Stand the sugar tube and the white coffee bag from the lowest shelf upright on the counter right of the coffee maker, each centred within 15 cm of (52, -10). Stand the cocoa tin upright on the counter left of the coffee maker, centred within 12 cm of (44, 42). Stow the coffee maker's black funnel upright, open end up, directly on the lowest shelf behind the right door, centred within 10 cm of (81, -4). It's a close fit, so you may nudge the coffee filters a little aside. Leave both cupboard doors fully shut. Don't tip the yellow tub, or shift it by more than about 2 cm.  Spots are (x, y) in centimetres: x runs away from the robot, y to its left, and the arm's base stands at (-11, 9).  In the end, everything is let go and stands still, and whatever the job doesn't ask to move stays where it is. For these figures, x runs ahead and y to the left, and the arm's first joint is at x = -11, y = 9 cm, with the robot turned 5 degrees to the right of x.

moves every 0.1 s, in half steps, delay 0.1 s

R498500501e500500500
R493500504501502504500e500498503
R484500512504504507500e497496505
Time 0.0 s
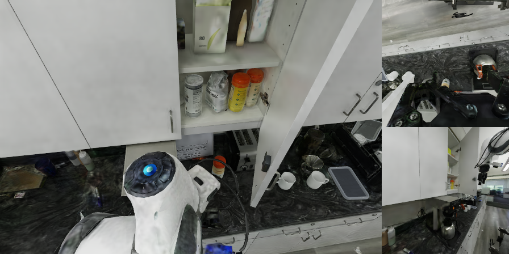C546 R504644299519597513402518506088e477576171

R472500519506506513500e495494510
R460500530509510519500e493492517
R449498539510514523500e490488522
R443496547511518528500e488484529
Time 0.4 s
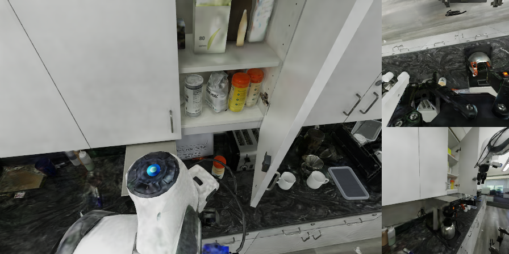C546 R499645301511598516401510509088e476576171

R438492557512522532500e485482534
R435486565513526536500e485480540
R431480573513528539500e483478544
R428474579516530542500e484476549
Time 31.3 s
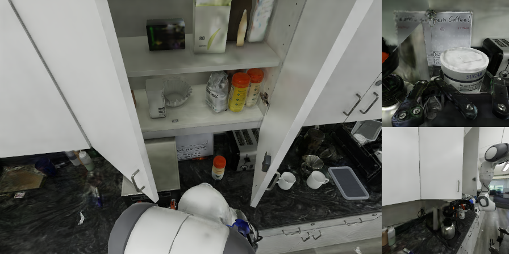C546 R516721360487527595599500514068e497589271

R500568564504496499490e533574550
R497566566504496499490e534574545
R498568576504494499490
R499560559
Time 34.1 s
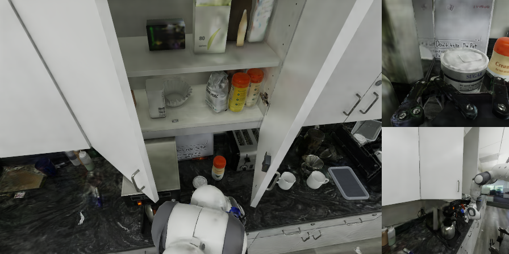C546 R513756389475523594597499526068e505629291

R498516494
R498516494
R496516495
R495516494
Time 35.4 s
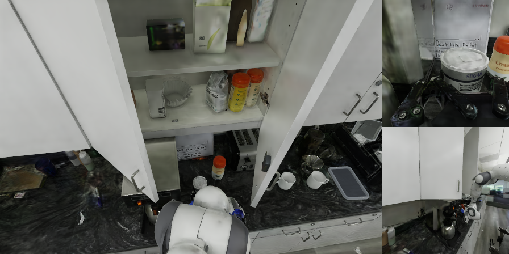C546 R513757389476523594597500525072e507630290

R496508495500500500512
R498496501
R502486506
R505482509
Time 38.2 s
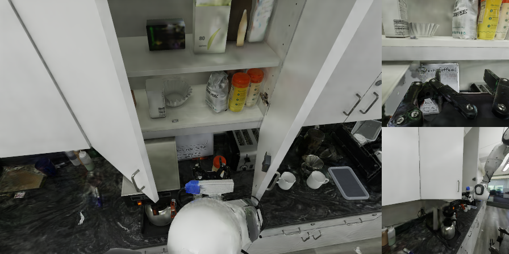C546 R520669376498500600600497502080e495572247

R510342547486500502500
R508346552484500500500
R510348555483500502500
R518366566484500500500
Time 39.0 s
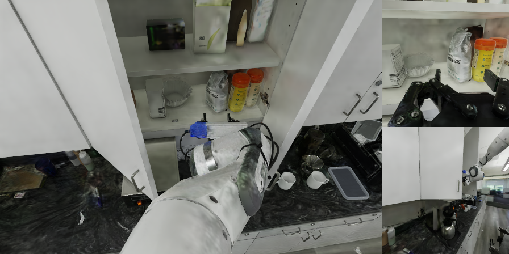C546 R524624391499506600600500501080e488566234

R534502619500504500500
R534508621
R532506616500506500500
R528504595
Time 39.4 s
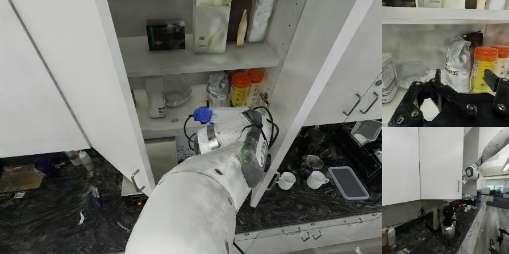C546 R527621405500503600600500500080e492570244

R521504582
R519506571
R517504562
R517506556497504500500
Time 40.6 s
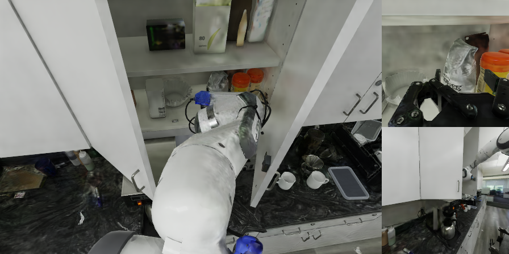C546 R527620421500503600600502499080e495577257

R516512515495504497500
R517510514496504495500
R517508514496504495500
R519508513496504495500
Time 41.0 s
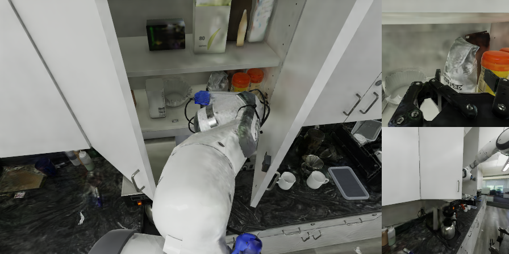C546 R527621421501504600600502499080e496578258

R516506512
R512504508
R507502505
hold
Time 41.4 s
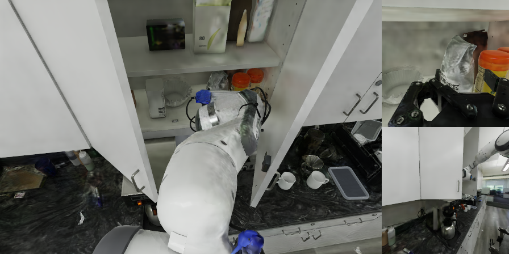C546 R529622423503505600600500497080e497579260

hold
R497498497
R497498497
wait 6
R503496524
R506492553503500500500
R506494571
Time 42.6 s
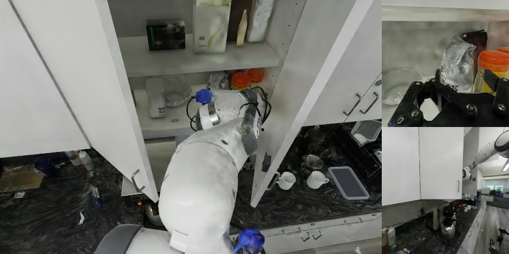C546 R529621424503505600600500497080e497580261

R506502583
R503510585
R501512584
R502510581
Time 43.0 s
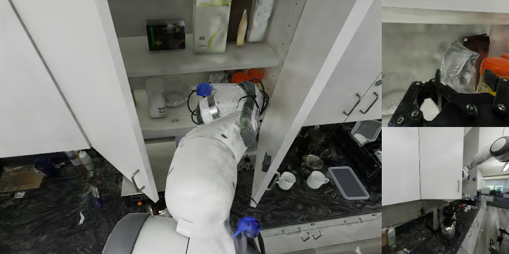C546 R530620432503504600600498497080e498585267

R503508580
R501508571
R499508562
R494510542498500504500
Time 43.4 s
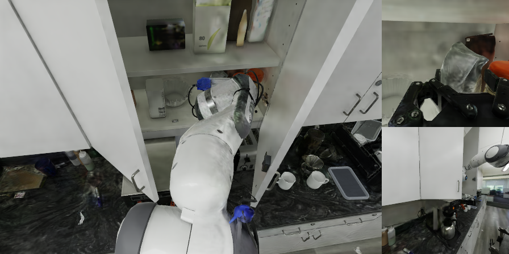C546 R530621440502504600600498498080e499593274

R494510527
R493506517
R495504512
R495502510498500504460
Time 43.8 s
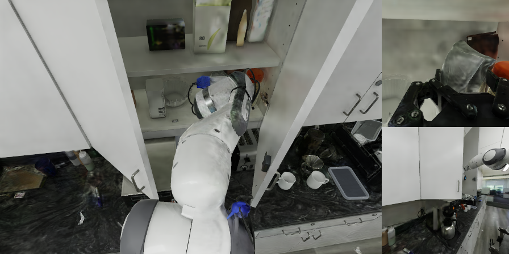C546 R530622443503505600600498497080e499596277

R494504511498500504460
R494504511498498504460
R494506511500498503460
R492506509500498503460
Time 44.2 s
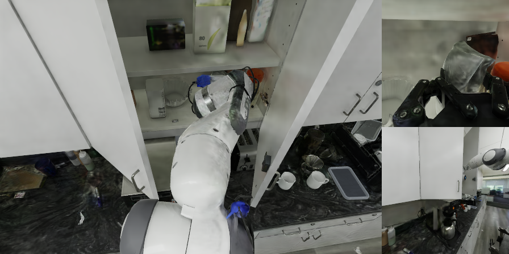C546 R530621443503506600600499497065e499597278

R492506507501500502460
R494506505501500502460
R496506501
R497506500
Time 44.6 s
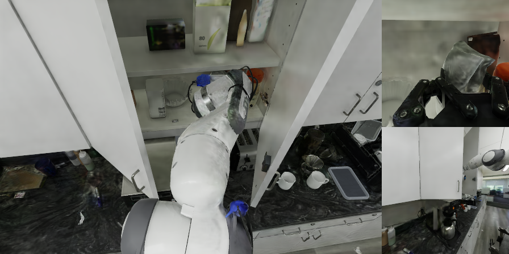C546 R530621444502505600600500498064e499598278

R499506498
R497506500
R497486497
R496464495
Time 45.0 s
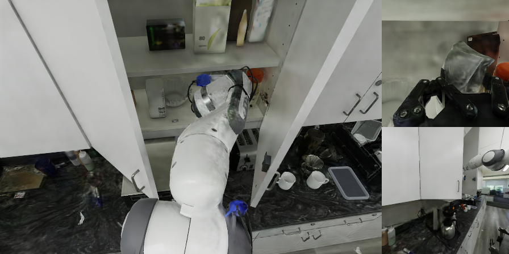C546 R530621444503505600600500497064e499598279

R498462494
R499458493
R502460493
R506460492
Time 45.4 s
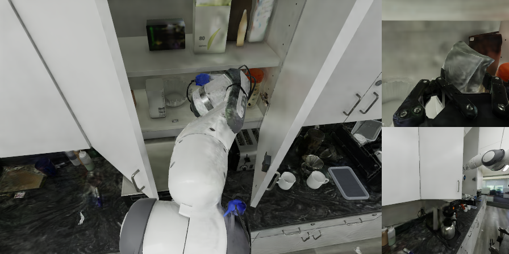C546 R529621445502506600600501498064e498598279

R508460491
R509460492
R509460492
R509460492
R509462492
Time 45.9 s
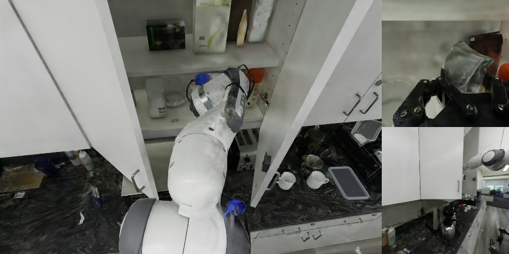C546 R529621445502506600600501498064e498598279

R508468491
R506478492
R505490493
R502500496
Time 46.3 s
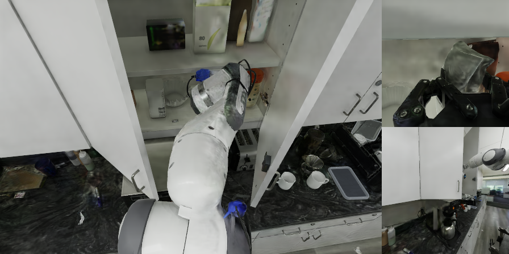C546 R529616444503505600600500497064e498597278

R500508497
R497510497
R496508498
R496504498
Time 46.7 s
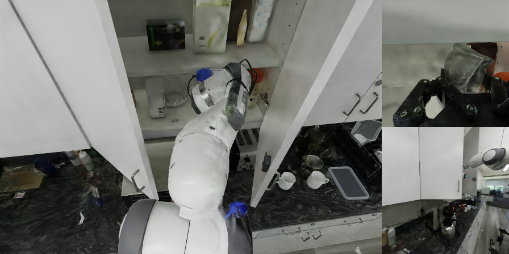C546 R530616444503505600600500497064e498597278

hold
hold
hold
hold
hold
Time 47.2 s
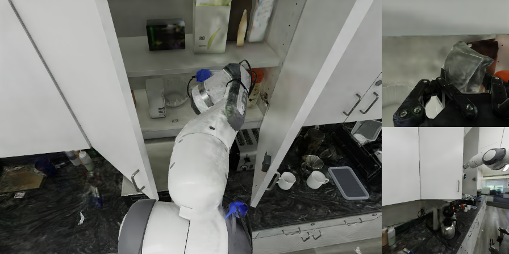C546 R530616444503505600600501497064e498596278

hold
hold
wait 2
R495506473496498498490
R488510444495498497490
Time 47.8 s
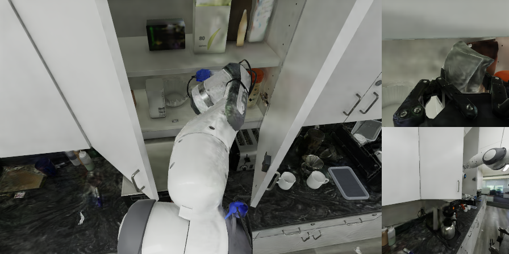C546 R529617443503506600600500497064e498594276

R483512419492498497490
R484508400493498498490
R488502389
R490500392
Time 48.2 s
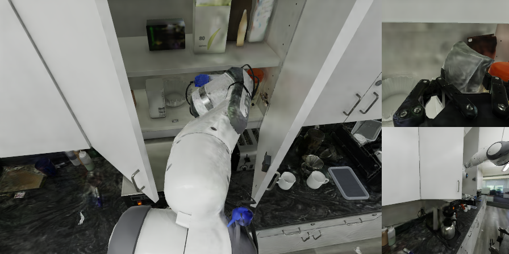C546 R528618433502510600600499499064e497586268

R493500389
R495500388503502500490
R497498405
R494500405
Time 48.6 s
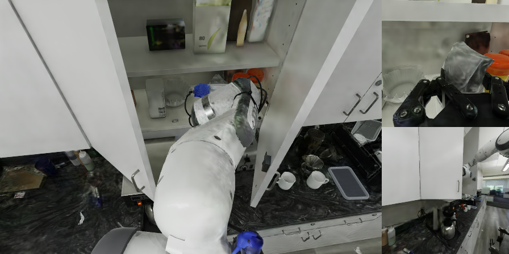C546 R527619421501510599600499499064e496578258

R491500402
R489500409
R482506407
R475510408
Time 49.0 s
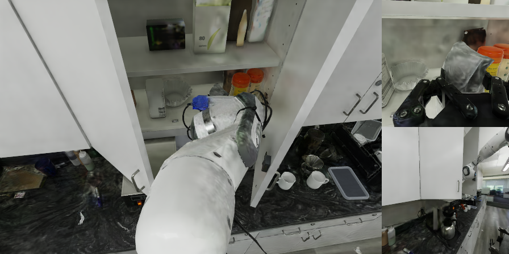C546 R526621408501510599600499499064e493571247

R470518404501502502490
R475518426
R476524433
R476530439
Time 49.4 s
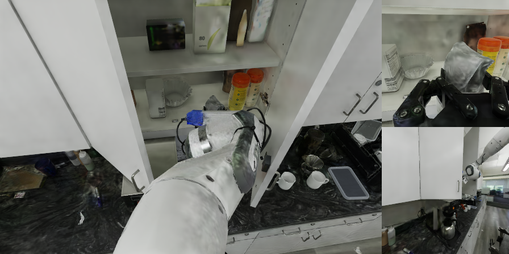C546 R521625396501512599600499499064e489567238

R474540437503502500490
R481534448
R487542455501502502490
R494548463
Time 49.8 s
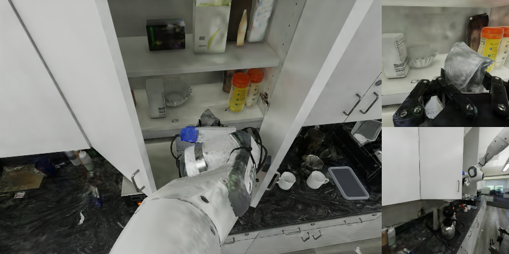C546 R517633387500513599600500500064e487566232

R499560466503502503490
R506552473
R512556477
R514560480
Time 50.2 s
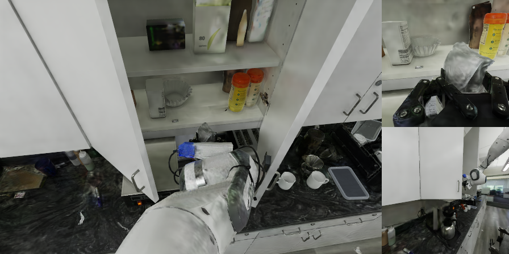C546 R515644381499514599600501501064e486565231

R514570480504502502490
R514560488
R515566490
R515568490506500500490
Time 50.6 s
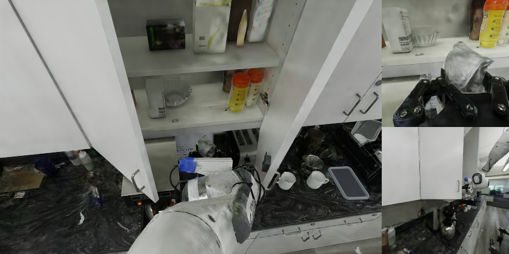C546 R515654375498514599600502501064e488566232

R515576484
R515562490
R516566488503500500490
R515568490
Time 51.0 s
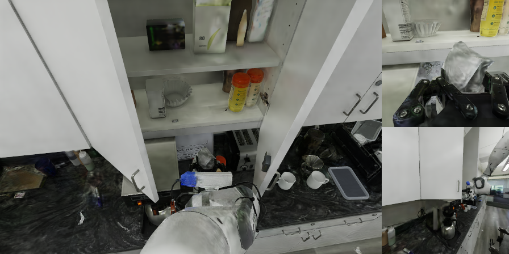C546 R515667370497514599600503502064e491567237

R514576485
R512560492
R513568491502498499490
R515572492
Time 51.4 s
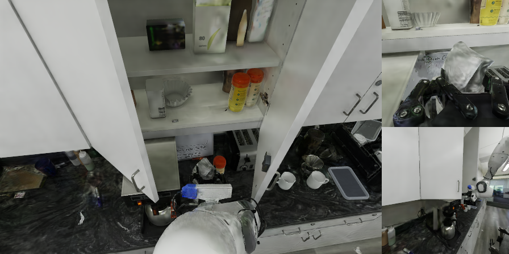C546 R515676366497513599600504503064e493569241

R516582488
R516564494
R519572497503498497490
R520576499
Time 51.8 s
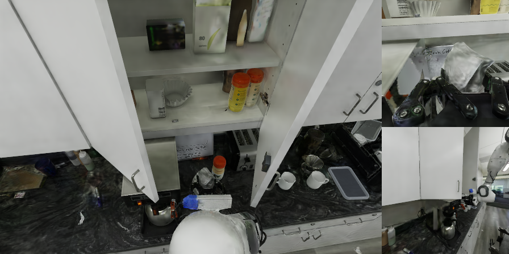C546 R516686362496513599600504504064e497572247

R523588499504496499490
R528600499e571568576
R532608504506496498490e580578579
R535608509506498498490
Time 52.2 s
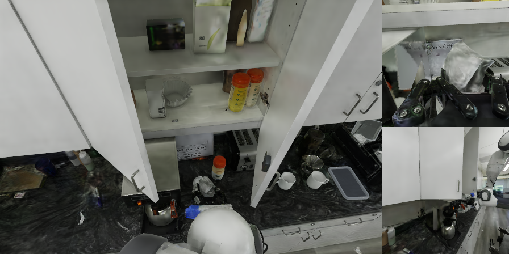C546 R517697359494512599600505506064e503577254

R538608520506498498490
R539610524505496496490
R539608527506496495490
R544610526506496495490
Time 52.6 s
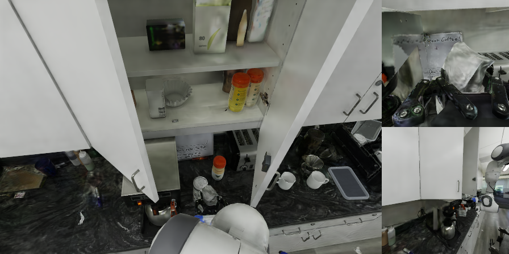C546 R521710357493511599600505507064e513587263

R545612527506496495490
R545614524506496495490
R545616524506496495490
R544618523506494495490
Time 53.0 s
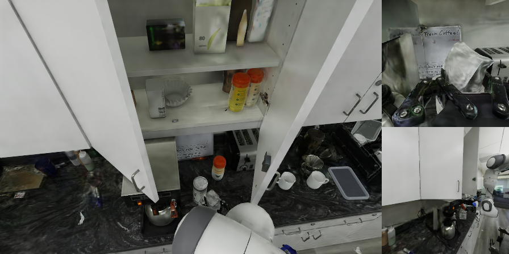C546 R525723358492509599600504508064e520600270

R541616520506494495490
R536610517506494495490
R529600515505496496490
R523588514503496495490
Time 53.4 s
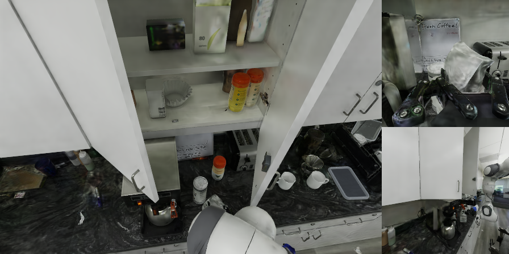C546 R530737359490508599599503510064e525613275

R517574514503496495490
R515552514503496495490
R512544511505496496490
R511540509505498496490
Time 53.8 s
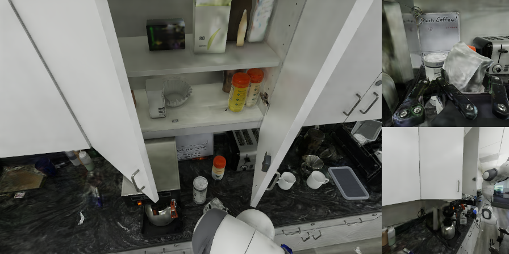C546 R532745360489508599599503511064e527621278

R509540508
R508540506
R508540506
R510540505
